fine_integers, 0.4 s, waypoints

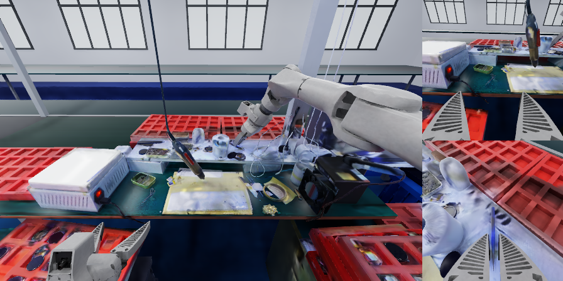R 761 -107 99, 37 34 -87, 67 -74 0, 19. L 334 266 83, 92 2 -39, 2 -100 0, 119. Base. Camera 43 23 539, 86 0 -51, 0 -100 0
76144,-10727,9904,-26753,-10303,-7177,1891,33362,26605,8300,-26104,-299,-17344,11885,0,0,0

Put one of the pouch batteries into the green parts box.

73257,-10582,15628,-26532,-9855,-8095,2013,39583,24389,7005,-28564,5474,-16046,11885,0,-7,11
